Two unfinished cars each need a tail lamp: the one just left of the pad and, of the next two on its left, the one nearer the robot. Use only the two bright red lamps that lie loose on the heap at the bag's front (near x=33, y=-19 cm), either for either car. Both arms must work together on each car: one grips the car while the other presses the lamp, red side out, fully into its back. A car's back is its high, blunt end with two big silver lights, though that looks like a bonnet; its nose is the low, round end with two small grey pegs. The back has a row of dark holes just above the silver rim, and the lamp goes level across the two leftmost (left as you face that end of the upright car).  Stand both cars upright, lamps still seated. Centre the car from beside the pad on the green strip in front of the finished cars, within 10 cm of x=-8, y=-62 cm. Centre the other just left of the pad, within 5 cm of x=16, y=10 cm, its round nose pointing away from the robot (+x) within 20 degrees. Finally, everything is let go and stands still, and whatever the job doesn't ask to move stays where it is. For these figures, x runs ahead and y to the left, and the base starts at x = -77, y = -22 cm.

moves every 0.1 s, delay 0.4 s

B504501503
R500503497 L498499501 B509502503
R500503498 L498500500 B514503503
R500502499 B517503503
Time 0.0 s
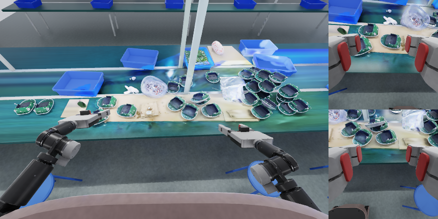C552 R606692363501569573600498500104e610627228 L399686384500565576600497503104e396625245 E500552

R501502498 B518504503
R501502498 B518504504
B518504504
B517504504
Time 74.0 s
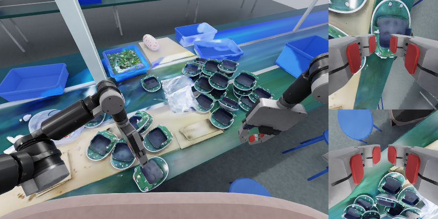C552 R601652325499600500403499524020e637578288 L477677307519595476557469424039e418589288 E500552

hold
L498491502501497501500e499498501
L496475507501492503500e498492505
L496474507501492503500e500489506
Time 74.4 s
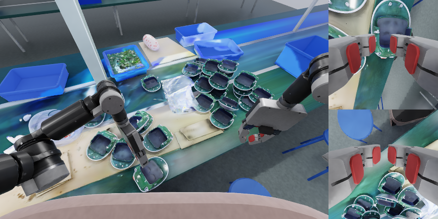C552 R601652325499600500403499524020e637578288 L477677307519595476557469424040e417588288 E500552

L498486505501497502500e500494503
L501497501
hold
hold
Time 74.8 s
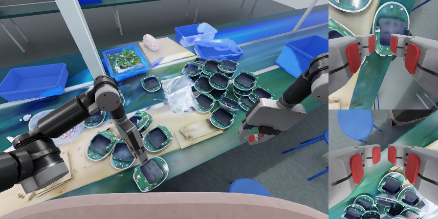C552 R601652325499600500403499524020e637578288 L476669309518596479565472429039e417587289 E500552

hold
hold
hold
hold
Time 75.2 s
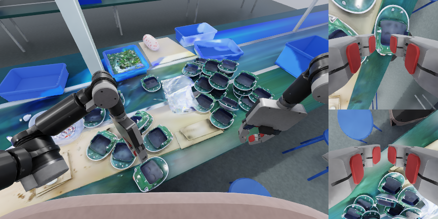C552 R601652325499600500403499524020e637578288 L475669310517596479565473429038e417586290 E500552

hold
hold
L499500501e498502499
L499501502501497500500e499503499
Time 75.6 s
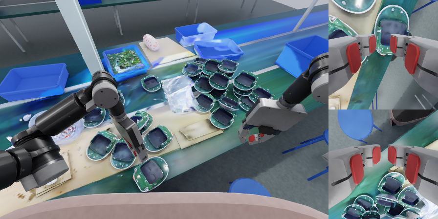C552 R601652325499600500403499524020e637578288 L475669310517596479565473429040e417586290 E500552

L498502504501494502500e499504498
L498502507502492503500e502503498
L497502508503490503500e501506496
L496503510503488503500e502507495
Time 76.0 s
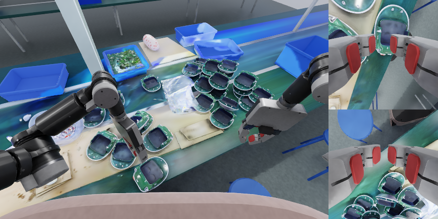C552 R601652325499600500403499524020e637578288 L476668310518596480566473430040e417586290 E500552

L495503512503485504500e503507495
L495503513503482504500e503507494
L495502514504481504500e503509493
L495501515505479503500e503510492
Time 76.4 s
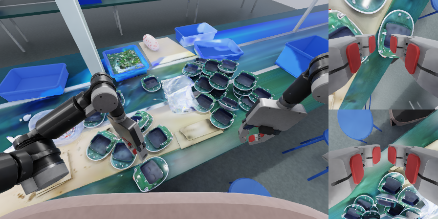C552 R601652325499600500403499524020e637578288 L473670314515598486578479441038e418589288 E500552

L495500516505477502500e502511492
L494498516505475502500e503510491
L494497516505474501500e504510491
L494496515505473499500e503511490
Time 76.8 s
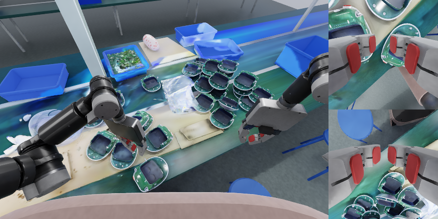C552 R601652325499600500403499524020e637578288 L471671320513599496593487466040e419592285 E500552

L493495515505472498500e503511489
L492494515505471498500e504510489
L491493514505471497500e504510489
L490492512505471496500e503510489
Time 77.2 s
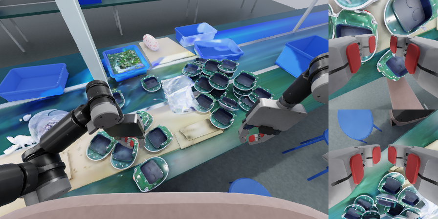C552 R601652325499600500403499524020e637578288 L468669327510599509599489506039e420597282 E500552

L489492511505471495500e503509489
L488492510504471494500e503509489
L487492508504472494500e503507490
L487492507504474494500e503507490
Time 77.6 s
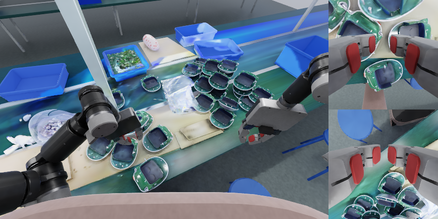C552 R601652325499600500403499524020e637578288 L464666334508598521586483548038e422601277 E500552

L487493506503476494500e503506491
L488494504502477493500e503505492
L488494503502478494500e502505492
L488495502502481495500e502504493
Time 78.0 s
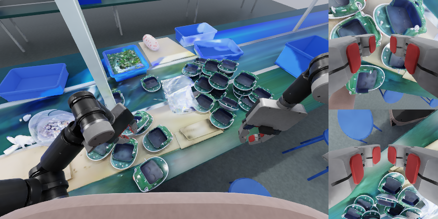C552 R601652325499600500403500524020e637578288 L458662338506595530556472578038e423605273 E500552

L490496501502485495500e501504493
L492497500501488496500e501503494
L494498500501491498500e501502497
L496499500501495499500e501501498
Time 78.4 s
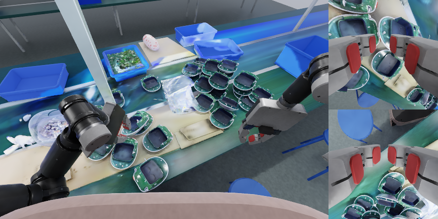C552 R601652325499600500403500524020e637578288 L453660339504593535525465590039e424607269 E500552

Le500500499
hold
hold
hold
